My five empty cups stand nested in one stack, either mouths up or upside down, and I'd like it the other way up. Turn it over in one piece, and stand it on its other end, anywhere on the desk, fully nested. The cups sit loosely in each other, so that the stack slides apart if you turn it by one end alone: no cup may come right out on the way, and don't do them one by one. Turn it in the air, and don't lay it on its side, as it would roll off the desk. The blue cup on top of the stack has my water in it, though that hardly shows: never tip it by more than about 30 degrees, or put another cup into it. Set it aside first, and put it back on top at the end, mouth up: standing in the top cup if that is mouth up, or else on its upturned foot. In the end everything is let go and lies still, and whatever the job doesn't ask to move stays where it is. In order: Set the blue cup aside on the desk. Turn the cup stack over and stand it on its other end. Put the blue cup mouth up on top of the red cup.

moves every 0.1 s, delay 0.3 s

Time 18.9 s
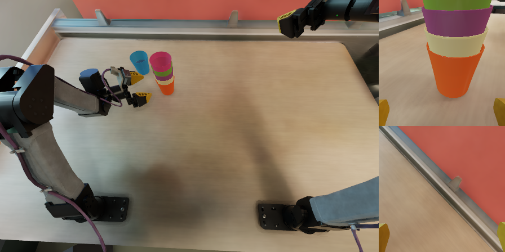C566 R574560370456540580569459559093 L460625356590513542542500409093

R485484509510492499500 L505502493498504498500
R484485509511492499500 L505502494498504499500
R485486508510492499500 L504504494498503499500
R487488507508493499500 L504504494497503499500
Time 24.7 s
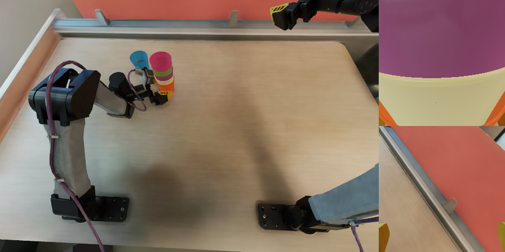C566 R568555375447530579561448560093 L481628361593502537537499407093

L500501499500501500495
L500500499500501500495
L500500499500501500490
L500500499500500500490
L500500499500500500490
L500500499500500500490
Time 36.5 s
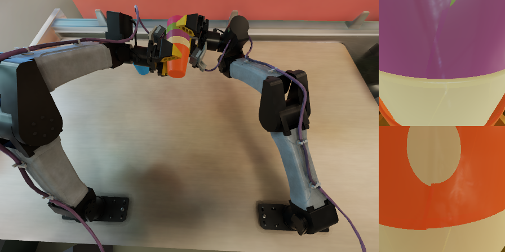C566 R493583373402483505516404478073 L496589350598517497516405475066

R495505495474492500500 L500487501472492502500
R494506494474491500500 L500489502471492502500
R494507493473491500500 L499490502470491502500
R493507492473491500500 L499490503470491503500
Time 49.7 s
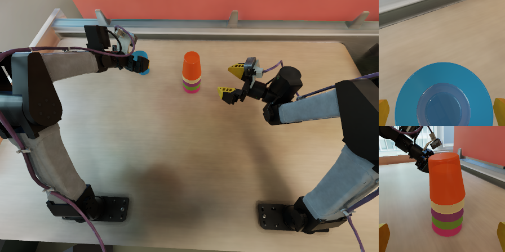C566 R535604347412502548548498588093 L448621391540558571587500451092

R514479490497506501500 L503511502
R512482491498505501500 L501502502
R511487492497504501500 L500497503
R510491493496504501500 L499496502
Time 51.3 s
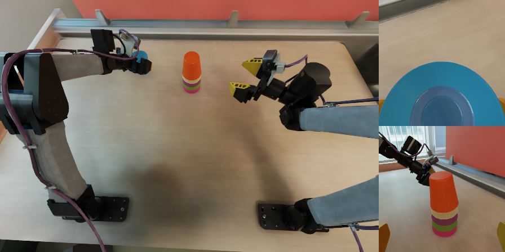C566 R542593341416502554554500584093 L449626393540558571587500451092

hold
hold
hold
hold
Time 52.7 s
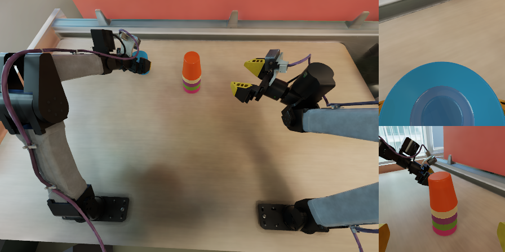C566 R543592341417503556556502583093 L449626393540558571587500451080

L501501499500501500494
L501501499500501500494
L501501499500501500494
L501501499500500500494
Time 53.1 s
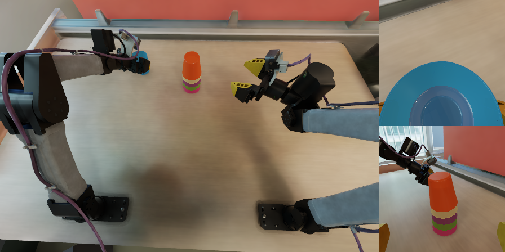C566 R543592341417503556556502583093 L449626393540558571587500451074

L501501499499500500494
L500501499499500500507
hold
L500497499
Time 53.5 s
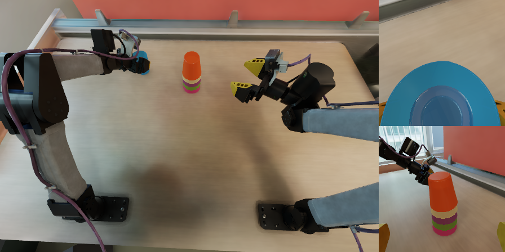C566 R543592341417503556556502583093 L449626393540558571587500451071

L500493499
L502478499
L502464498
L510446495500502500500
L517427492502504500500
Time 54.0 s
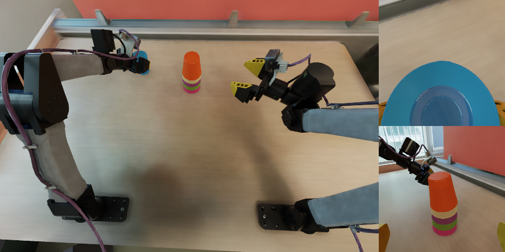C566 R543592341417503556556502583093 L449626393540558570587500451071

L516428494504503500500
L526412492508505500500
L520422495509504500500
L525416491509505499500
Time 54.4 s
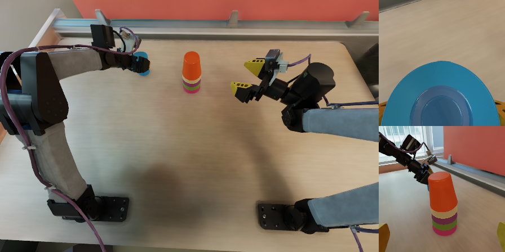C566 R543592341417503556556502583093 L452622390541565564586496449071

L518429494508504499500
L524420489508505499500
L518428491508504499500
L526416487508506499500
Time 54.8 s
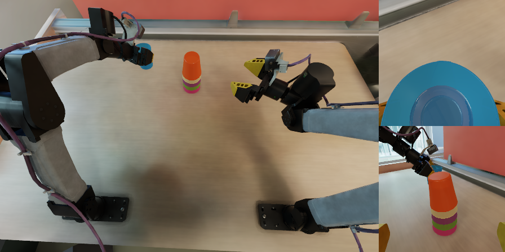C566 R543592341417503556556502583093 L458611388544564563584496445071

L520425489509504499500
L526416485509506499500
L518429486508504499500
L524419483508505498500
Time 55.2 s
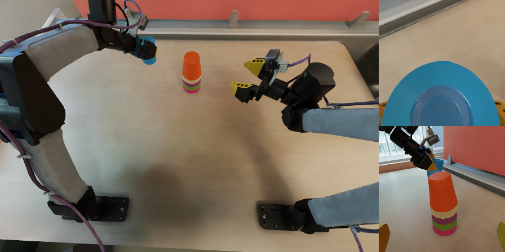C566 R543592341417503556556502583093 L464603387547564561581496442071

L517431485508504498500
L526427480507505498500
L534425475507505498500
L528434478507504498500
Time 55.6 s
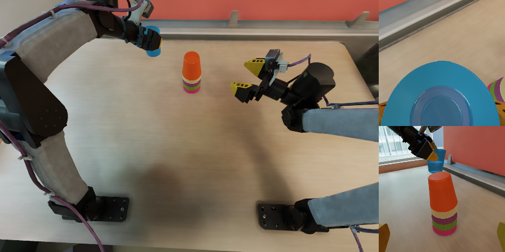C566 R543592341417503556556502583093 L471592385550564559578497438071

L530446477506502498500
L528461475504499499500
L527462476504497499500
L529460476506496498500
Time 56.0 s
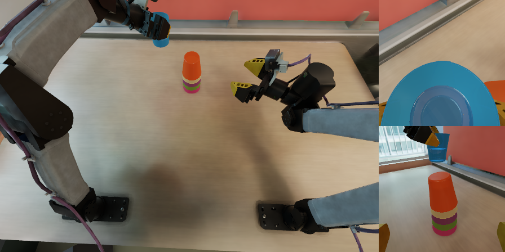C566 R543592341417502556556502583093 L482580380555561557573498432071

L528460476507495498500
L523461478507494497500
L513461486508494497500
L508461491509493496500
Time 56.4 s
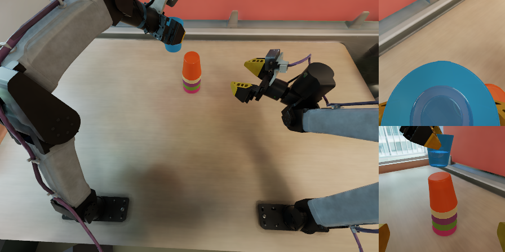C566 R543592341417502556556502583093 L493581374556564553571497429071

L506461494509493496500
L506463494509493496500
L507463493509494496500
L506464493509495496500
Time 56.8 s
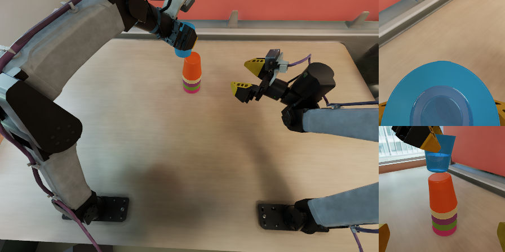C566 R543592341417502556556502583093 L501581369555565552571497429071

L504465493508495496500
L503465494508495496500
L503466494507495496500
L502467494507495496500
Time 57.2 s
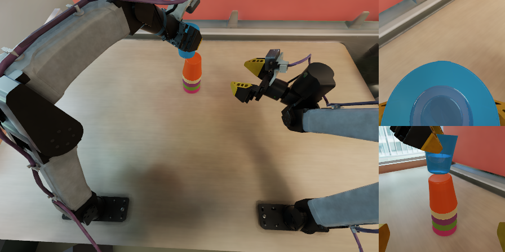C566 R543592341417502556556502583093 L505581368554565554571498430071

L500466494507496496500
L498466496507496496500
L496466496507495496500
L496466497507495496500
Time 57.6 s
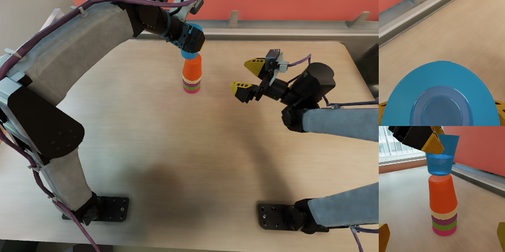C566 R543592341417502556556502583093 L506581367554565554572499430071

L496467497507495496500
L496466496507496496500
L496467497507497496500
L497470499507497496500
L498478501506498497500
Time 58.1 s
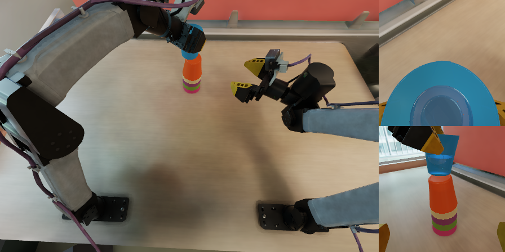C566 R543592341417502556556502583093 L506580366553565555573498431071

L500491502503499499500
L501503502
L501508502
L501508501
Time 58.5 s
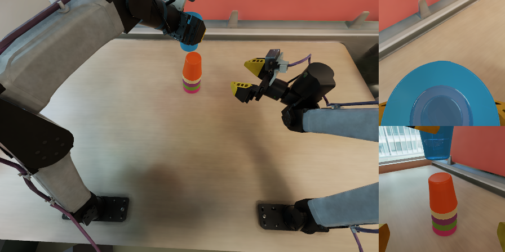C566 R543592341417502556556502583093 L506571365554559560574500433071

L501507501
L501507501
L501507501
L501507501
L501507501
L501507501
L501507501
L501507501
L501506501
L501504501
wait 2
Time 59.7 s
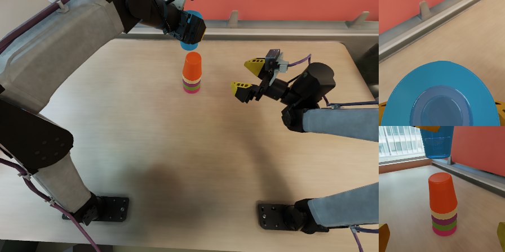C566 R543592341417502556556502583093 L506572366554559560574500433071

L500498499
L500497499
L501500499
L502503499
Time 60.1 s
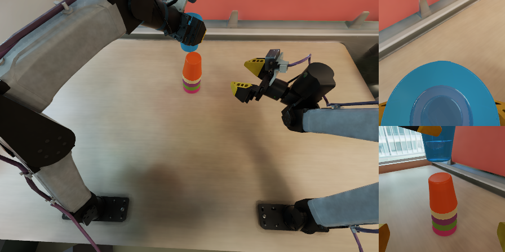C566 R543592341417502556556502583093 L506573366554559560574500433071

L505507500
L507512500
L506515501
L505516502
L502514504
L501510505502499498500
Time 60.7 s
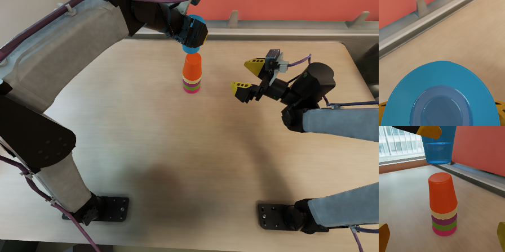C566 R543592341417502556556502583093 L508575365554560559574500432071

L500505504503499498500
L500502504503499498500
L500501504503499497500
L499503502502499498500
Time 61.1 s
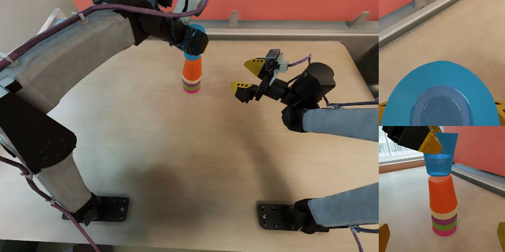C566 R543592341417502556556502583093 L508581365554562558573500432071

L499504501
L498505499
L497505498
L497505497
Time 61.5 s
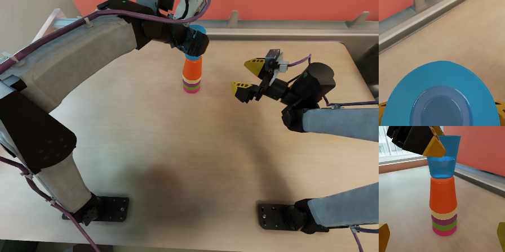C566 R543592341417502556556502583093 L509581366554559560574501432071

L496505496
L496505496
L496505495
L496504495497499501500
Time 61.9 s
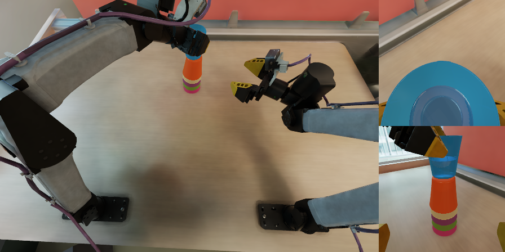C566 R543592341417502556556502583093 L509582367555558561574501432071

L496505495497499501500
L497504496497499501500
L497504496497499501500
L498505497
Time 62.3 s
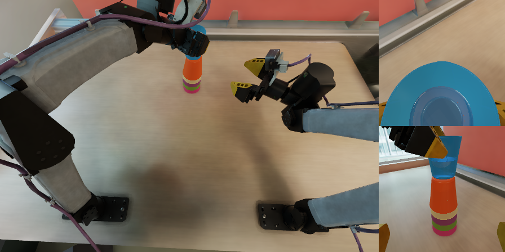C566 R543592341417502556556502583093 L509582367555557561574502433071

L498505497
L498504497
L498504497
L499504498
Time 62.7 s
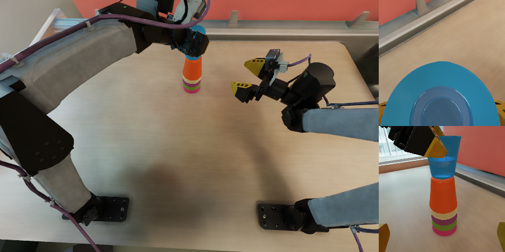C566 R543592341417502556556502583093 L509582367555557561574501433071

L499504498
L499504499
L500503499
L500503500
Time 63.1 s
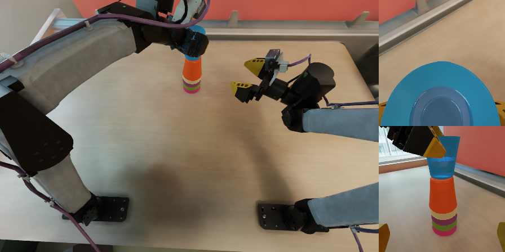C566 R543592341417502556556502583093 L509582366554558561574501433071

L500502500
L500502500
L500502500
L500502500
L500502500
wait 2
L500502500500500500523
L500502500500500500523
L501497502502501499513
L504489508506501497500
L505487509507501497500
L505487508507501497500
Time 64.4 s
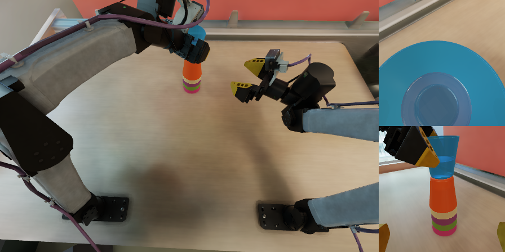C566 R543592341417502556556502583093 L507586364552563557575499433092

L502484505507501497500
L499482502506500497500
L491477492505500497500
L484469483505501498500
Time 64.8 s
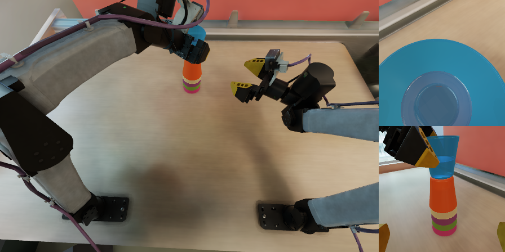C566 R543592341417502556556502583093 L507585364552563557575499433093

L477454474506501497500
L471442470507501496500
L469444468506501497500
L470455468503501498500
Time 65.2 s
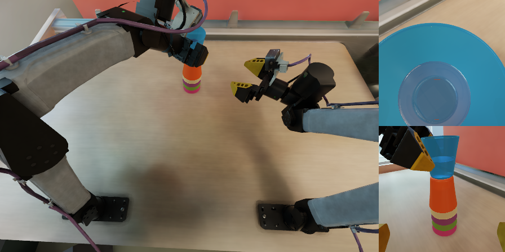C566 R543592341417502556556502583093 L506586361552564557575499433093

L477472474
L483485479499503501500
L489494486499503501500
L492496491499503501500
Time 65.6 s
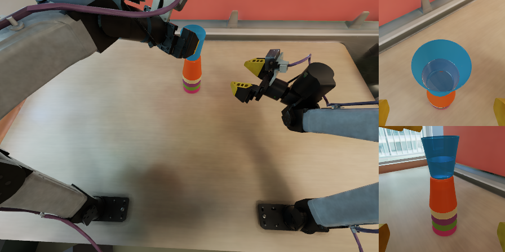C566 R543592341417502556556502583093 L497569353553558562576500435093

L495494492
L495491494
L496490495502502500500
L496489495502502500500
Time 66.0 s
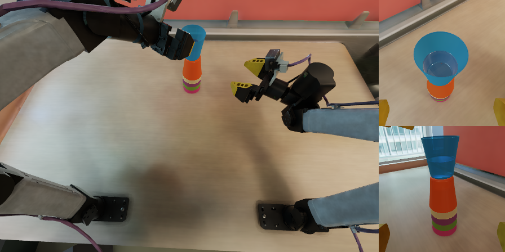C566 R543592341417502556556502583093 L495569350553560560575499434093

L496489495502502499500
L497490496
L499492498
L501498499
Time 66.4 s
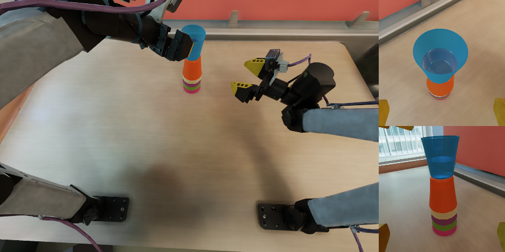C566 R543592341417502556556502583093 L494569350553560559575499434093

L501502501
L501503501
L501503501
L501503501
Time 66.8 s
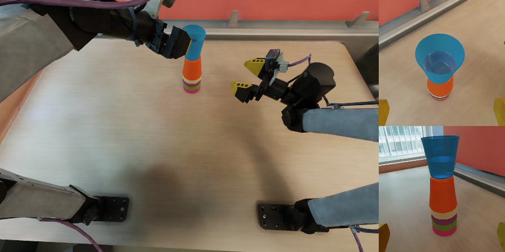C566 R543592341417502556556502583093 L494566349555558560574500433093

L501503501
L501503501
L501503501
L501502501
L501503501
L501503501
L501502501
L501502501
L501502501
L500502501
L500502501
L501502501
L500502501
L500502501
L500502501
L500502501
L500502501
L500502501
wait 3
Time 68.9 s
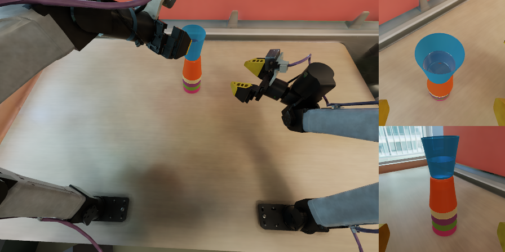C566 R543592341417502556556502583093 L494566349555559560574500433093

done
